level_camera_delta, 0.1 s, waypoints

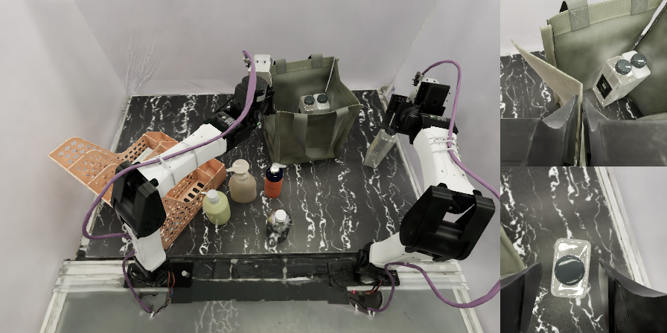R 442 646 534, 24 62 74, 95 1 -31, 61. L 44 556 576, 33 22 92, 94 -16 -30, 3. Camera 846, -2 86 51, 100 2 0

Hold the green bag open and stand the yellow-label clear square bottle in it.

R498517500497498501499 L500500500499500501497
